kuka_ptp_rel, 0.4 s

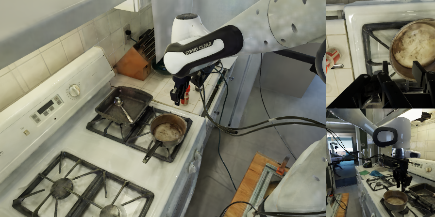R joints -8 -3 -11 -131 0 129 -26, 483 -165 186, 1 0 -100, -14 99 0, 42. Camera 155 390 777, 42 -57 -71, -80 -60 0

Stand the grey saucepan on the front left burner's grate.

PTP_REL {A1 -1.42, A2 7.28, A3 -0.93, A4 2.05, A5 9.11, A6 1.33, A7 -8.54}
GRIP(42.2)
